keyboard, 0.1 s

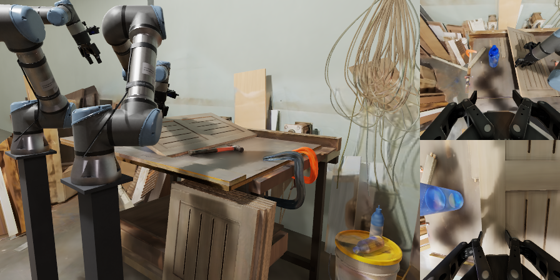R -300 176 1593, -18 97 14, 75 22 -62, 58. L -616 -131 1581, 31 87 38, 76 1 -65, 88. Camera 301, 0 18 98, 100 0 0

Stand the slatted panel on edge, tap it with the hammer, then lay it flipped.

R> d2 r6 s2 i1 j1 x40
